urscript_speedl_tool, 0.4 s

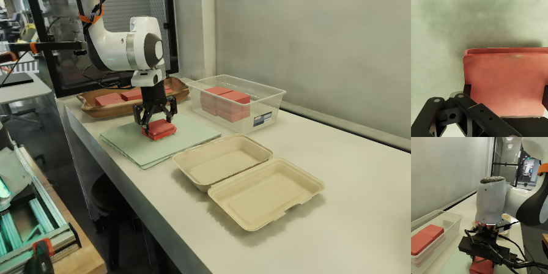R -174 387 840, 0 100 -1, 81 0 59, 77. Camera 409, -2 45 89, 100 5 0

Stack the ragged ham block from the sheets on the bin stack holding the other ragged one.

speedl(in_tool([0.001, 0.002, -0.124, 0.00, -0.01, 0.00]), a=5)
rq_move(149)
